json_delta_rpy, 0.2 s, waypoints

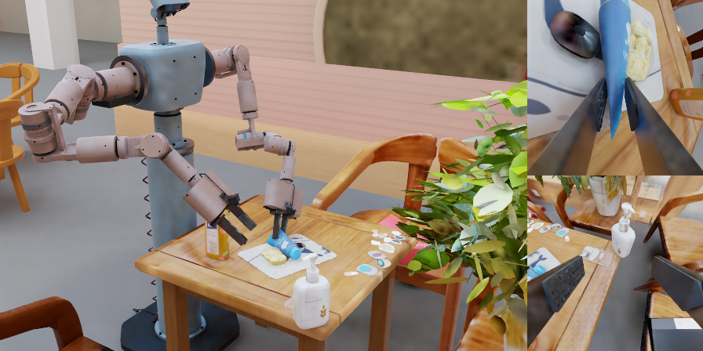R 619 -383 234, 69 25 -68, 34 -94 0, 82. L 490 -13 35, 23 -61 -76, -40 -77 50, 20. Camera 1412 -1486 888, -52 78 -34, 83 56 0

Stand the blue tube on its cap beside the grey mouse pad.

{"right": {"position": {"x": 0.5, "y": -0.6, "z": 0.2}, "rotation": {"roll": 0.0, "pitch": -0.2, "yaw": 0.1}}, "left": {"position": {"x": -0.1, "y": 0.1, "z": 5.1}, "rotation": {"roll": 0.1, "pitch": 0.3, "yaw": -0.2}, "grip": 0.00}}
